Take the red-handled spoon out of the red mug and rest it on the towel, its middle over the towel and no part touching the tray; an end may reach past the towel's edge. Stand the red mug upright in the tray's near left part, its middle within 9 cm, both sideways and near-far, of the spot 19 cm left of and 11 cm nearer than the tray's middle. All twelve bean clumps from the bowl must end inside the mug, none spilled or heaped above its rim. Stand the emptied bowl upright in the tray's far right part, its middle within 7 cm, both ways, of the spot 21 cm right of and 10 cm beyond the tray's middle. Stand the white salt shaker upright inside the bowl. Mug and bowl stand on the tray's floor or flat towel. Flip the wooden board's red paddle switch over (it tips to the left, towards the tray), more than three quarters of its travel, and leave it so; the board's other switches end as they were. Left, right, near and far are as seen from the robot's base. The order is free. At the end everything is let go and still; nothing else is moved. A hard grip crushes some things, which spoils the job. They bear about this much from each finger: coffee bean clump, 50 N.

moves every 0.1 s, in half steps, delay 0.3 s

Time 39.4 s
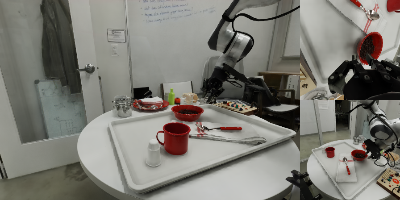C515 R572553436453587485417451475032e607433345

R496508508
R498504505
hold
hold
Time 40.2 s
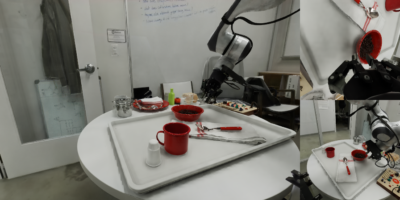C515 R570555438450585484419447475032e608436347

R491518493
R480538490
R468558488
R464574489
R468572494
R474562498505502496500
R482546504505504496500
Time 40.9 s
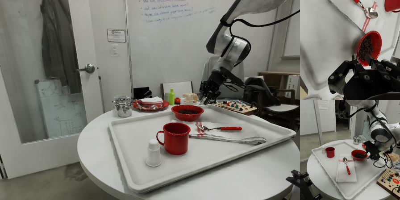C515 R567558436449584482420446475032e607437348

R488532508505504496500
R495520510505502496500
R498514511507502495500
R498510513507502495500
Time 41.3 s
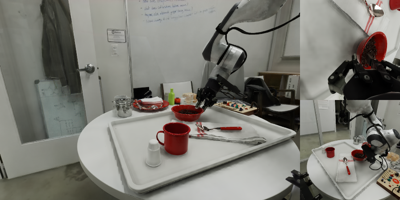C515 R563566434448584481420445476032e605441350

R498510513507502495500
R500510511505502496468
R500510511505502496468
R499510509505502496472
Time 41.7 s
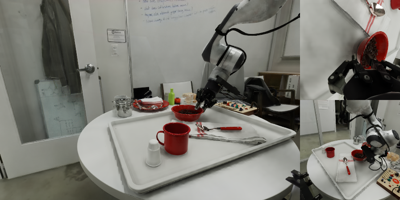C515 R563567434448584481420445475032e605441350

R500508506503502497482
R501506502501500497492
R502504499499500498493
R504504499499500498493
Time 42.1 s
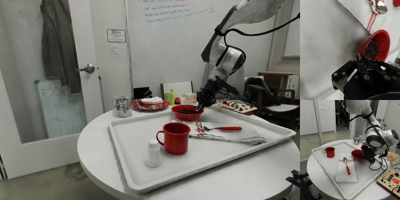C515 R563568435449585484419447475007e604441350

R504504499499500498493
R504504499
R502504499
R502504499
R502504499
R501460497
R499414496
R492372484
R485334469
R488356460
R490374436497492492493
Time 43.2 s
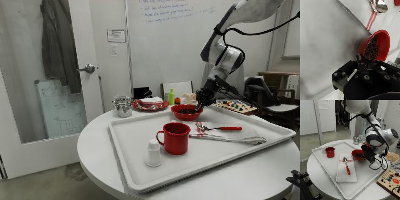C515 R562565436450585485419448474007e604440349

R494394422503484484493
R492410410507476477493
R488414405513472470493
R487420401516472467493
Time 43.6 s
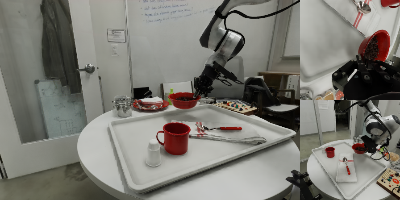C515 R559549436452587487418450471007e603431342

R485426397520472466493
R489430394520470466493
R490434393522470467493
R492434393522470467493
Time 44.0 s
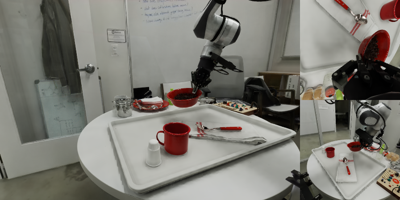C515 R555541427466593487418464455007e600422333

R495436394522470467493
R497438399521472469493
R501442411519476474493
R505448424518482479493
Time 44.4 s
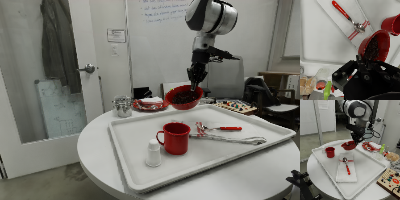C515 R549535415485599494423485438007e599414321

R513458447512488485493
R517462456511492488493
R517464464511492488493
R516466467511492488493
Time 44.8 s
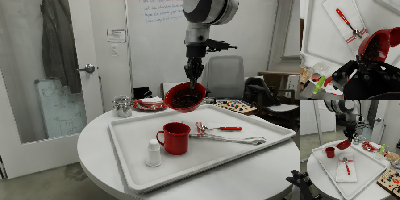C515 R545530404499600501431500427007e600409312

R512466466509494490493
R510466469507494491493
R511466471508496493493
R513468470507496491493
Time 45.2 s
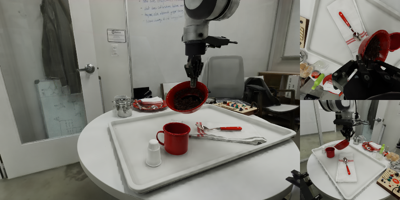C515 R545528400504600505436507424007e601407308

R513468470507496491493
R515470476506498494493
R516472480505500496493
R519472483
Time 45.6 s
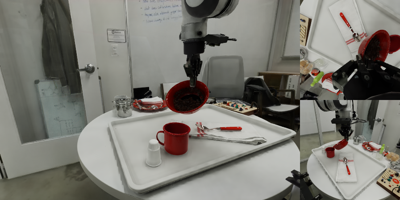C515 R544527397507599508439511422007e601406306

R521474486
R519474487
R519474487
R515476488
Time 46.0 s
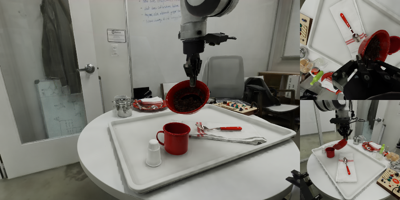C515 R544526396508599509440512421007e602406305

R511482490
R508490493
R507498495
R504502499
